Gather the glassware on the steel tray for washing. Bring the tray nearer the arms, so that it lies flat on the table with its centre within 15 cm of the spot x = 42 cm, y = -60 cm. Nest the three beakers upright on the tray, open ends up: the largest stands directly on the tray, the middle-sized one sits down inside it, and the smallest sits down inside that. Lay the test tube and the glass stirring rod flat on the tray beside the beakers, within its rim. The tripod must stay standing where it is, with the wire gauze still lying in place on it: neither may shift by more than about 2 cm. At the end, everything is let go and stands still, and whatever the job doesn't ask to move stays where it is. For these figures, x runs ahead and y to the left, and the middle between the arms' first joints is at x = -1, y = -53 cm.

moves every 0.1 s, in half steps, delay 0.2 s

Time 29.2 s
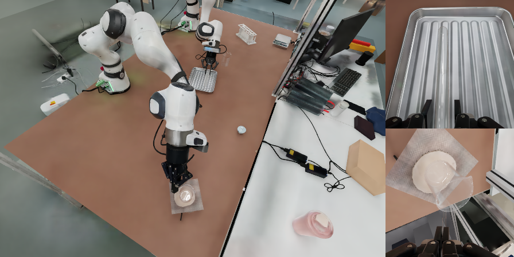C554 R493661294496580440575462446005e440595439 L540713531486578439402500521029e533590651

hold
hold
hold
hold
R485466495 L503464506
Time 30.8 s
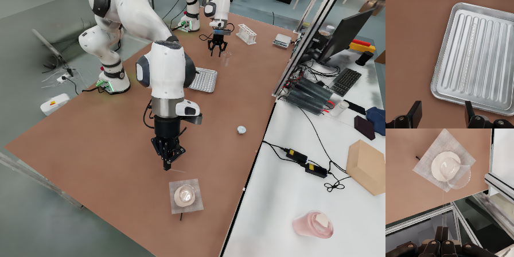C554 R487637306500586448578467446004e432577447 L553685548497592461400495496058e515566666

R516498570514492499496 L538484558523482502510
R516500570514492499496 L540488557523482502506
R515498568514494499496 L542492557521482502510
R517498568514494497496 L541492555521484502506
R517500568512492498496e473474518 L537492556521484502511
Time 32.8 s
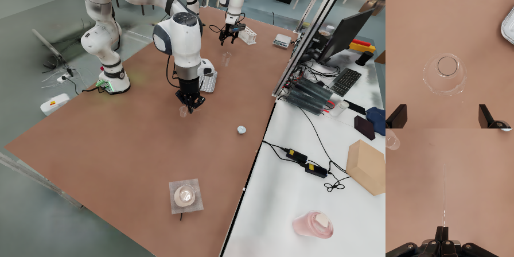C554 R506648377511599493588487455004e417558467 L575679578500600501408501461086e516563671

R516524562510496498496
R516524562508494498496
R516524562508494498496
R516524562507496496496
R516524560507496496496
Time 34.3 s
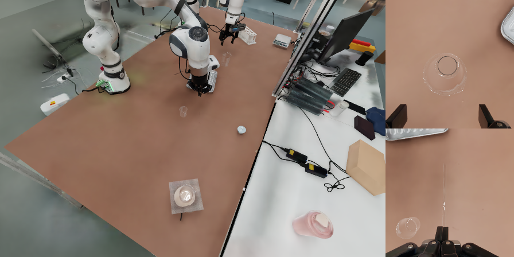C554 R520669427513597518593495464004e418556474 L575679578500600501408501461086e516563671

R518526560510496498496
R518526562508496498496
R518526562507496496496
R518524562508494498496
R520524561510494498496
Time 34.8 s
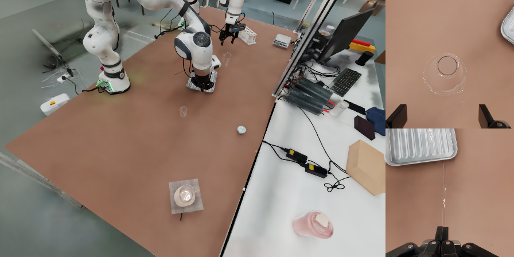C554 R524675442513596527594496467004e421557476 L575679578500600501408501461086e516563671

R520526559510496498496e515508495
R520526559508496498496e513508495
R518524560508496498496
R521524563508496498496
R521524563509494496496
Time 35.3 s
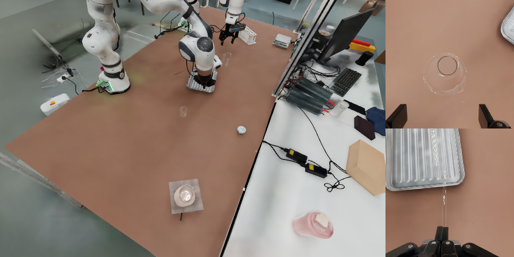C554 R528682458512593535596498471004e425559476 L575679578500600501408501461086e516563671

R520524559509494496496
R519524557510496498496
R521524557508496498496
R520522551506496499496
R513514536504498499496
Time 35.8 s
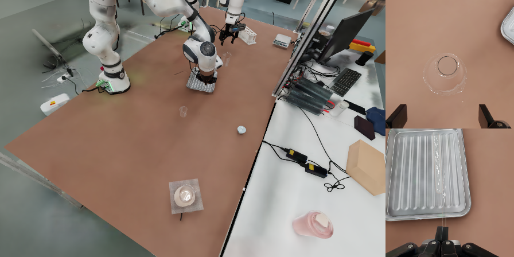C554 R533690476512589544597499475004e431563478 L575679578500600501408501461086e516563671

R509508527504498499496
R509506525504498497496
R511508524504498497496
R510508518
R507504513502498500496
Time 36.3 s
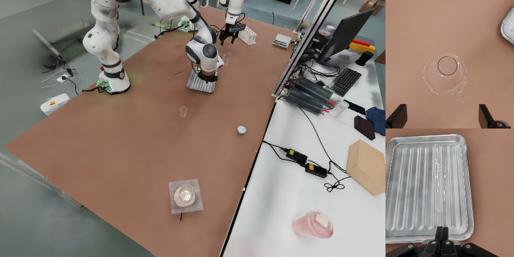C554 R535694485511587547597500477004e434565479 L575679578500600501408501461086e516563671

R507504513
R507504513504498499496
R507504515
R505504513
R504500507
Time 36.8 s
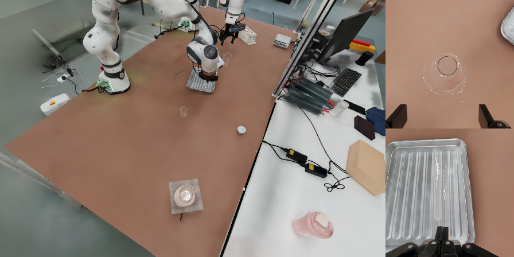C554 R537696489511586549598500478004e436566479 L575679578500600501408501461086e516563671

R502498502
hold
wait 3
R510526510 L509524482491496498500
R518552519502498500496 L519548464482494493500
R520556519 L518550466485494495500
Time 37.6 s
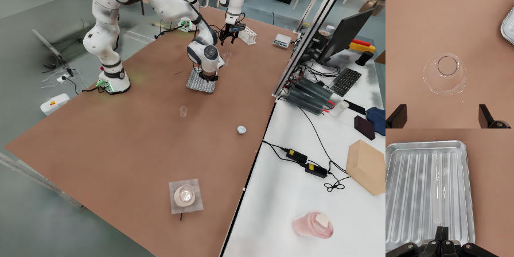C554 R537696490511586549598500478004e436567479 L575679578500600501408501461086e516563671

R518546511 L508544480493496497500
R514530508 L503530483496498499500
R507524507 L504524489
R505528505 L503528495
R504522501500498498496 L500524498
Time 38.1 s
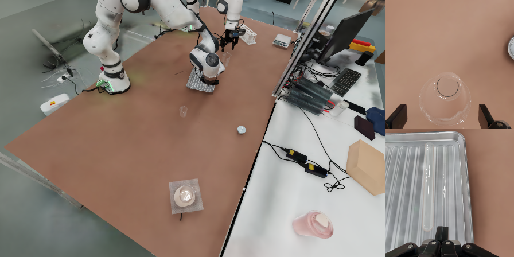C554 R540708494510586550598500479004e444574479 L578690572505599491409501457086e517567666

R504514501 L502518498
R504512501 L501522496
R504506501 L499518496
R502508500 L502520498
R500508500 L502514498
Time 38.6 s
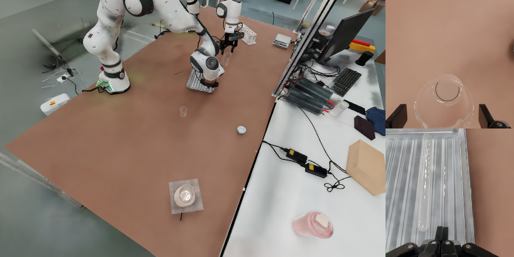C554 R541712494510586550598500480004e446576479 L578695571505599491409501457086e517569664

L501512496
R502498502 L499514496
L502518498
R502498500 L501516496
L501508496
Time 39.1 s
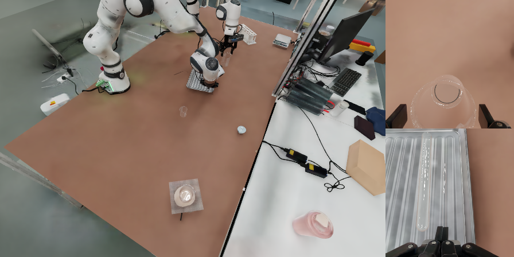C554 R541713494511586550598500480004e447577478 L578698572505599491409501457086e518570662

L501504496
R500500500500500500514 L502502498498500500460
R500500500500500500512 L502504498498500502460
R500502500500500500511 L500504498500500500460
L500504500500500500460
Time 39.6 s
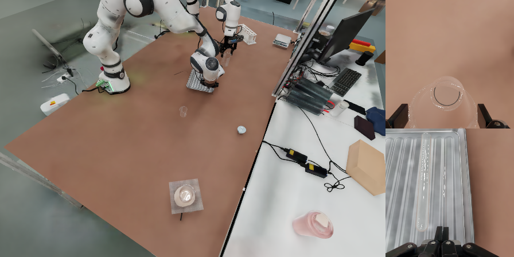C554 R541713494511586550598500480010e447577478 L578700571505599490409500457079e518571661

L498504500500500500460
L500504502500498500460
hold
hold
hold
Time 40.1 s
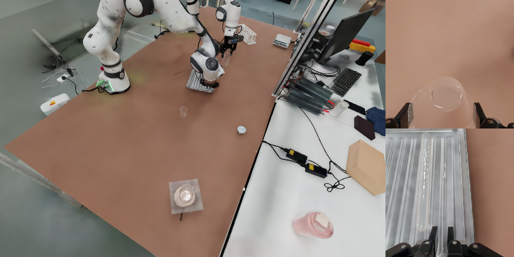C554 R541713494511586550598500480016e446576478 L578700571505599490410500457074e518571662

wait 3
R494464489 L498466500
R489426478 L496428499
R480416461500506502500 L473428479500502500490
R478436451500512502500 L454458464
R481466453500512502500 L451498457502504500490
R484472450500516500500 L454500454
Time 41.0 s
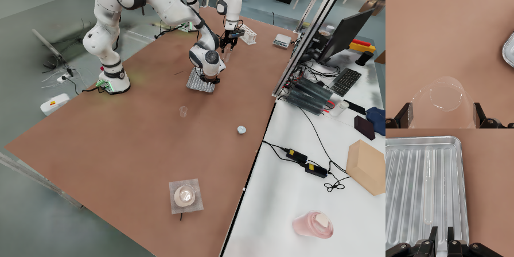C554 R540700488513586550597499477016e440570478 L575689568504599490409499458074e517568665

R485468442500520500500 L459488455
R481476436500522500500 L454490454500502500490
R484480438500522502500 L450498453500504498490
R486480440500524500500 L452498452
R486478440500524500500 L454492454500502500490
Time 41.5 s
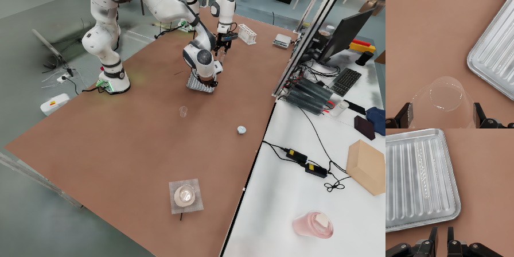C554 R536693473520586547592500461016e433565475 L561689556504599490408499461074e513571661

R484476438500524500500 L454492452500504500490
R484478438500524500500 L454494452
R484478440500524500500 L452496454502502498490
R484478440500526500500 L452494452502504500490
R486478438500526500500 L454492450
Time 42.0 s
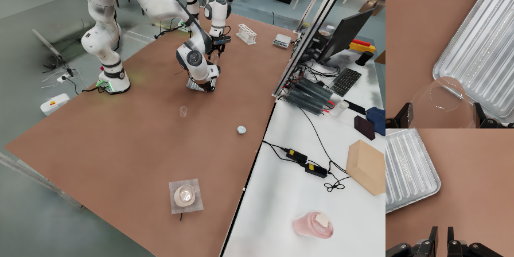C554 R533688455530586541581500441016e427561473 L548690544503599490407499463074e510577656

R486478440502524500500 L456492452500502500490
R484480440502526502500 L454494454
R486478438500526500500 L450494453500502498490
R486478440500526500500 L452494452500504498490
R486478442500526500500 L454492452
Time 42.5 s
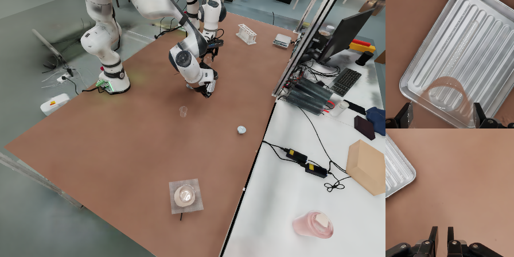C554 R529682438539586533564500423016e422559472 L535690532503599490406499466074e507585650

R486478438500526500500 L456492452500502500490
R486478438500526500500 L461500457
R484478440502526500500 L466512464500502500490
R486480440502526500500 L484522479
R488478439500526500500 L496522489
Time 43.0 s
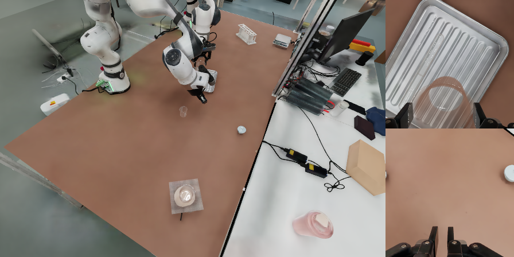C554 R526677421546586522544500410016e419557471 L522691521503599490405499469074e505596645

R488478437500526502500 L504520497
R486478440500526502500 L501518496
R485478436500526500500 L500512498
R485478436500528500500 L502504498
R486478440500526502500 L502504500
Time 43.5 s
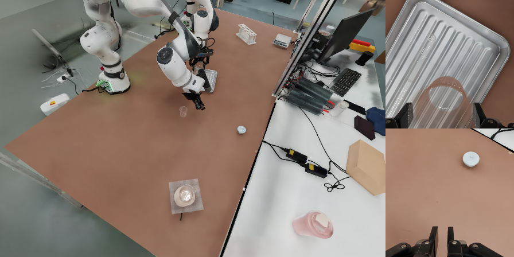C554 R522672404549586510520500402016e417557469 L520698520503599490405499469074e505602642

R486478438500524502500 L502504500500500498514
R487480435500526500500 L502504500500500498513
R485482434500526500500 L502504500500500500513
R488482437500524502500 L504498497500500500507
R488478437500524502500 L501490496
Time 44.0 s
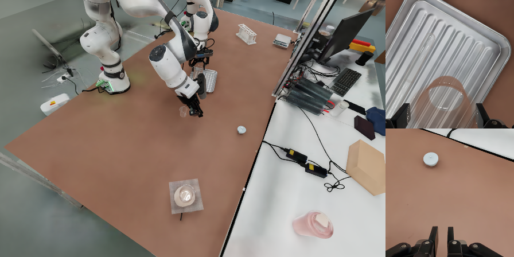C554 R519666387551586498496500400016e417557467 L520700520503599490405500469084e505602642

R487480435500524502500 L500494500
R485482436500524500500 L500474500
R487482435500524500500 L502448500
R487482435500524502500 L500430502
R487484435500522502500 L510438520
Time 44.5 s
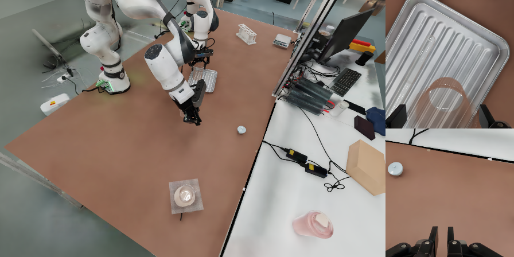C554 R515661369549586487473500404016e418559465 L520696519503599490405500470087e505601643

R487484433500522502500e510512478 L517454535
R487486433502522500500e510514476 L521456545
R487486433500522500500 L523460553
R489488435500520500500 L526472560
R490490437500520502500 L529482564
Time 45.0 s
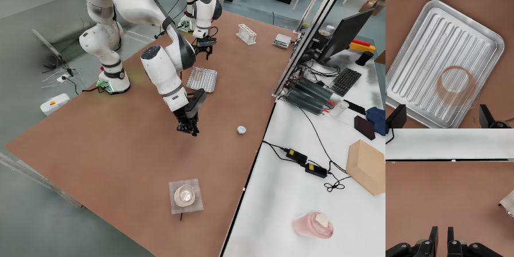C554 R512657353545587478455500411016e421562461 L523683524503599490405500469087e506590648

R487492433502520502494 L528480562
R485492432502520502494 L526476562
R487494431500520502500 L526478562
R487496433500520502500 L529478564
R489498433500520500500 L529478564
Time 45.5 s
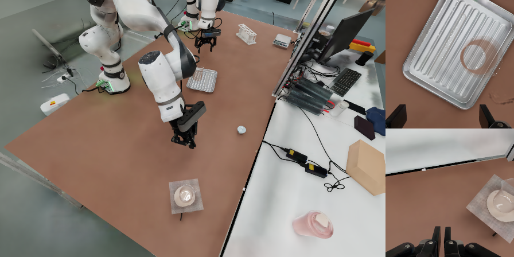C554 R508655334539587469438500422010e427568454 L531676541503600490405500469087e507572660

R487498431500520500500 L528476562
R487496431500520502493 L526476562
R489496433500520502493 L528476562
R488496431500518502495 L528478562
R487498435500518500500 L528476560
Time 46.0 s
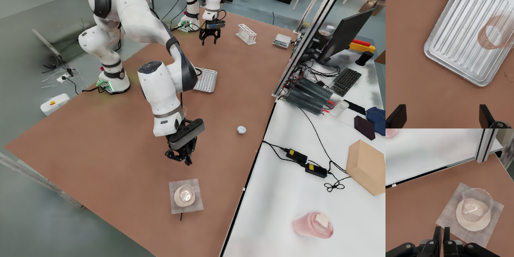C554 R504655318533587463426500433008e432576447 L538670556503599490405500469087e509562672

R489496445502516500500 L526478558
R493496456500512502500 L524480550
R496496468500508502490 L518486537
R499496484 L514490528
R500496498 L511492524
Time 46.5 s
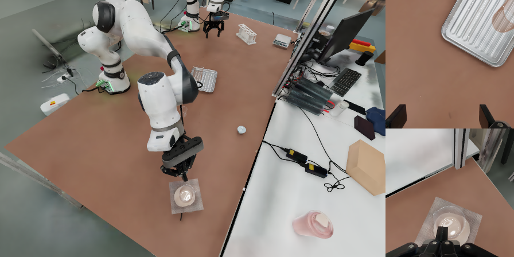C554 R501655302527587458416500445002e434588438 L545664572503599490405500469087e513554686

R501494504 L513490524
R501496504 L512490520
R501496504 L509494515
R498498502 L507494513
L507494513
